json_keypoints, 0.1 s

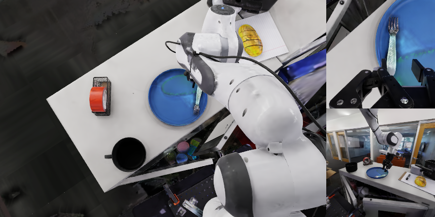R 485 -169 71, -27 22 -94, 59 81 2, 47. Camera 288 104 994, 20 -11 -97, -48 -88 0
{"arm": {"points": [518.1, -195.5, 183.5, 465.8, -196.5, 70.5, 505.1, -142.4, 71.6]}}

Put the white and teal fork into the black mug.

{"arm": {"points": [506.5, -190.2, 187.6, 453.4, -190.7, 74.9, 495.2, -138.2, 74.9]}}
